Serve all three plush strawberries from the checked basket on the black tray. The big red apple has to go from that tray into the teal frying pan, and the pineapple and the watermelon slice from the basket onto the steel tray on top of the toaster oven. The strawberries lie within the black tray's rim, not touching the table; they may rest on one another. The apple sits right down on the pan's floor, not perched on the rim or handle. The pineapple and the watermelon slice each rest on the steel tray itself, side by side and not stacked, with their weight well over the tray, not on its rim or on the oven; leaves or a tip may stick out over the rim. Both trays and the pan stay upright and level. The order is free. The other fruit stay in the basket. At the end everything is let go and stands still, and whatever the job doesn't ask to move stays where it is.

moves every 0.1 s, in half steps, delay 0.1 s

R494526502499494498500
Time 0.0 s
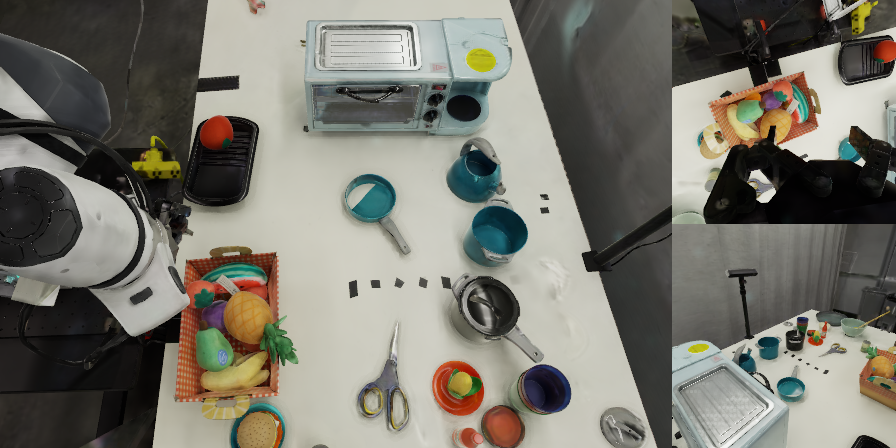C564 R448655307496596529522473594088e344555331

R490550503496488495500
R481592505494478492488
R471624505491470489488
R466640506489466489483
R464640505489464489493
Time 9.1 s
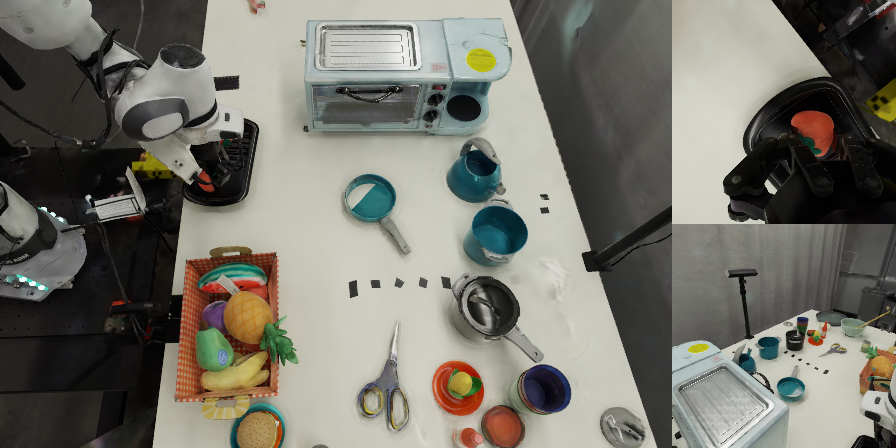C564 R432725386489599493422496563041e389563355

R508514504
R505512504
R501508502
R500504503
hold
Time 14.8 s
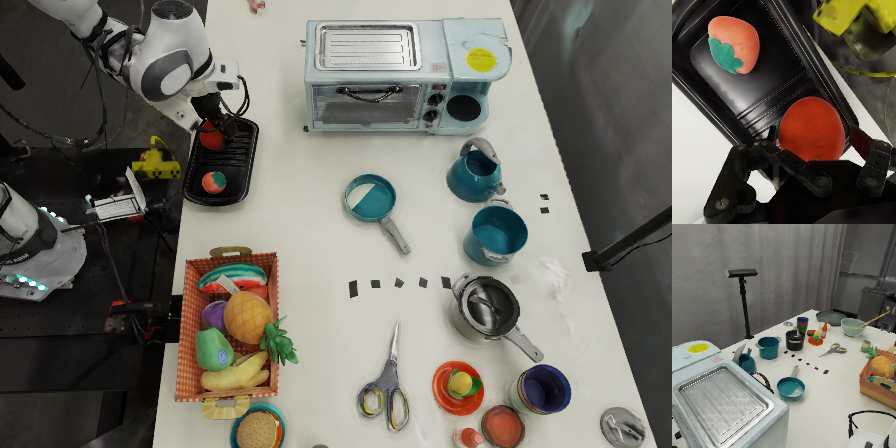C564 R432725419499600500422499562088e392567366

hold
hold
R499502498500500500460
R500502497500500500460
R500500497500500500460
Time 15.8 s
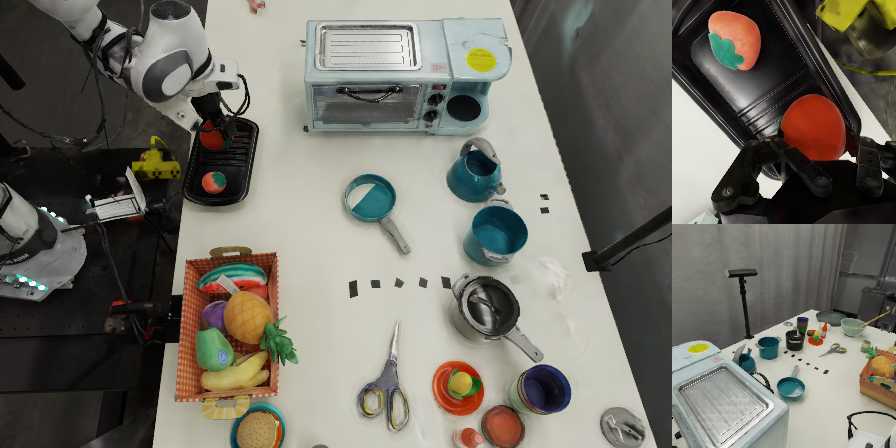C564 R432725420500600500422500562069e391567366

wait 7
R500468497
R503436498
R529392485498510501490
R553356470498518501490
R582338455500524503490
R598334447500526503490
R611352441501528504490
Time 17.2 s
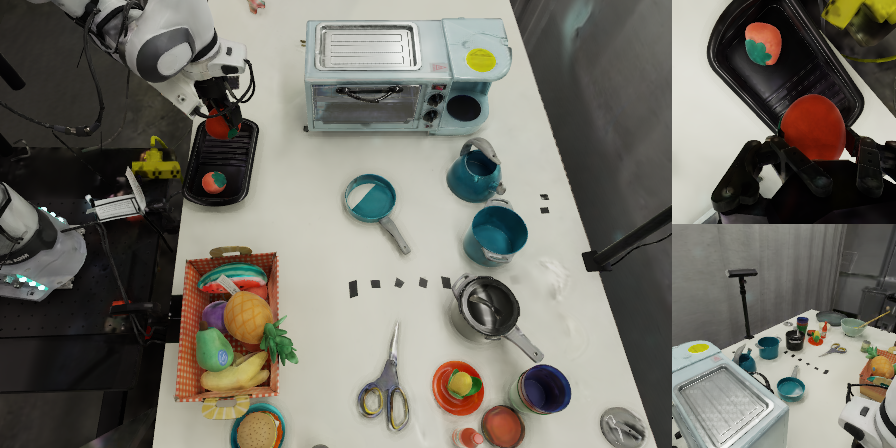C564 R442708416502600499429502570069e384561358

R619372439502530506490
R631408438502530506490
R641436438503530508490
R649474439503528508490
R655502442504528509490
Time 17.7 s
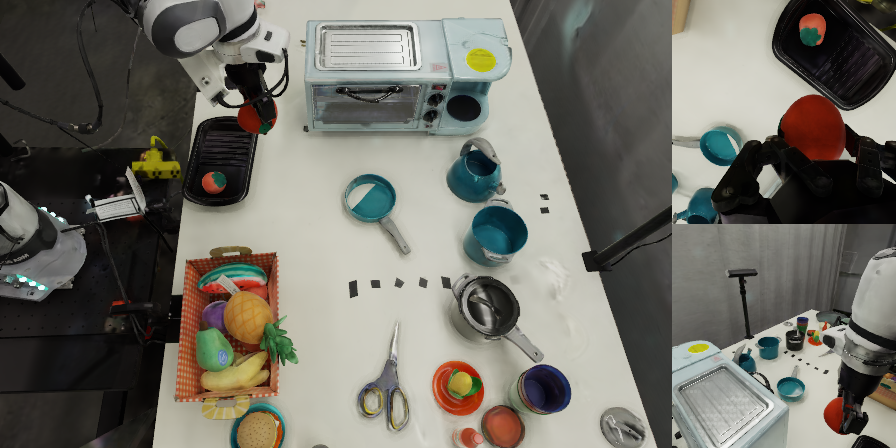C564 R467688402504600498446504584069e381558350

R658534447504526509490
R661554450504526512490
R660572456506526511490
R660582459506528511490
R656592461504528509490
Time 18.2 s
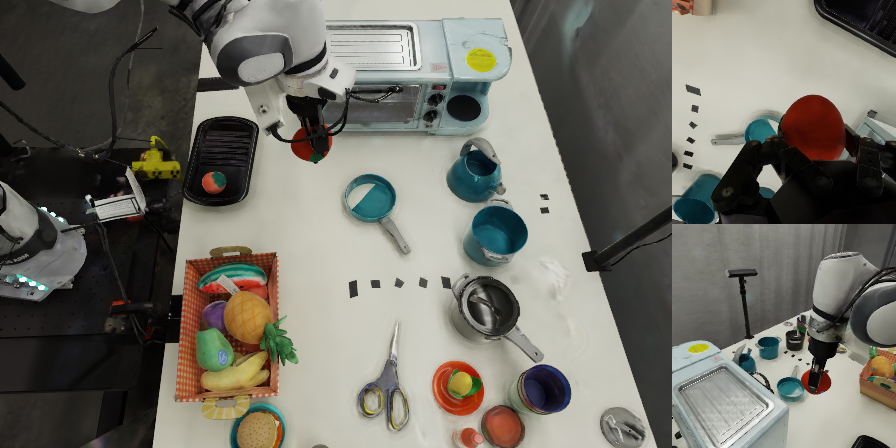C564 R495693387504600498464504593069e397566352

R655596462506528508490
R633600474506526508490
R613600484506522508490
R578594500508514507490
R550586512508510507490
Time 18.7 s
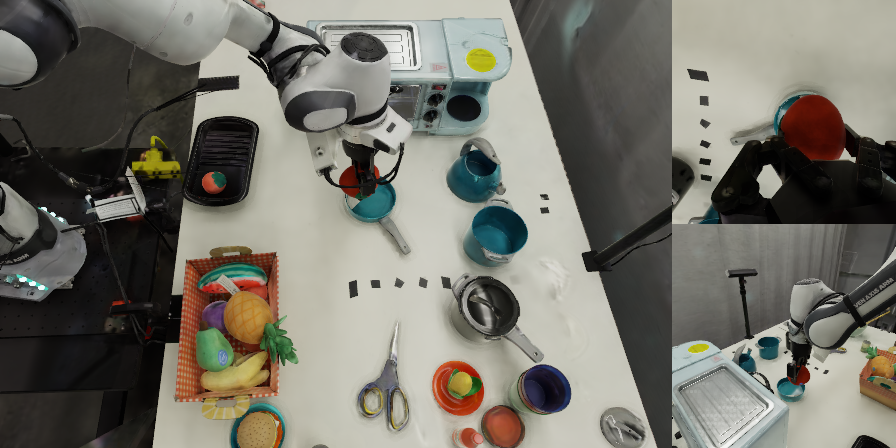C564 R518711376503600496479504598069e417583355

R529568521508506507490
R520554523508504504490
R517530522510502503490
R514514522508502501490
R514502522508502501490
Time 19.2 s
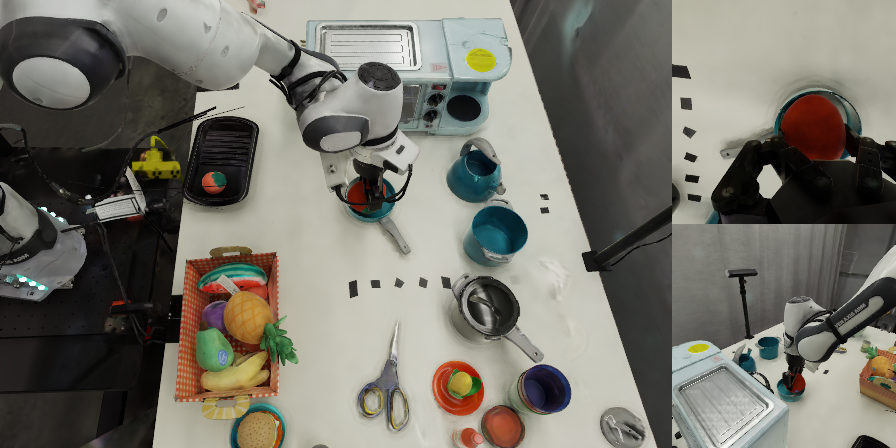C564 R522723375500600496481504598069e424593356

R511496521508502501490
R510496520508502501490
R507498520510502503490
R506500518507502502490
R503502513505500504490
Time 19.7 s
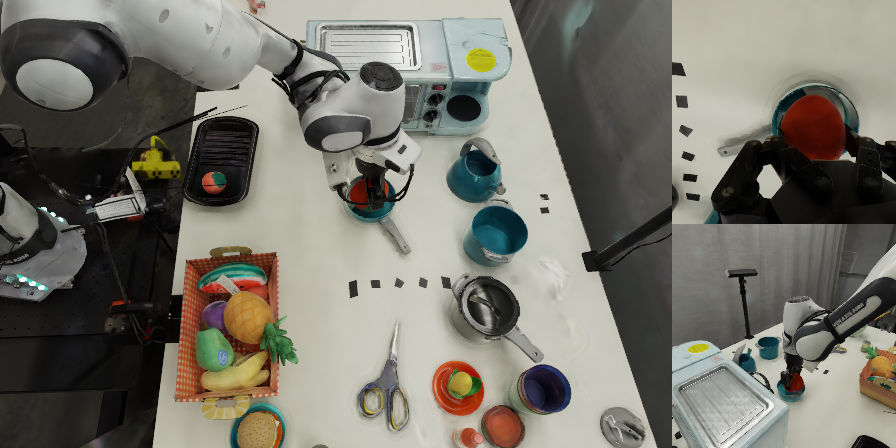C564 R523723377501600498483502599069e425593356

R499504506
hold
hold
R498498497
R497496500
